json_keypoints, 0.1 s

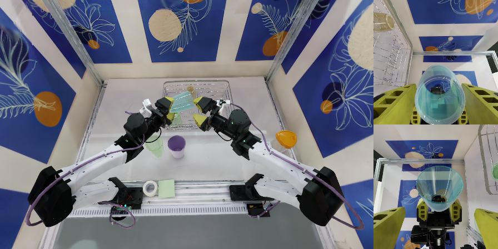R 284 -46 301, 62 79 0, -1 0 -100, 92. L 307 48 299, 76 -65 1, 0 1 100, 63. Camera -118 -7 854, 51 0 -86, -2 -100 -1
{"right": {"points": [210.2, -140.2, 301.2, 284.6, -45.7, 356.8, 283.9, -45.8, 244.5]}, "left": {"points": [215.5, 125.9, 297.8, 307.0, 48.8, 340.0, 307.3, 48.2, 257.3]}}

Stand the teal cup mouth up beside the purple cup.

{"right": {"points": [208.9, -138.8, 300.5, 283.6, -44.4, 356.1, 283.5, -45.3, 243.2]}, "left": {"points": [212.5, 121.5, 298.0, 302.7, 42.3, 318.6, 302.6, 42.3, 277.3]}}
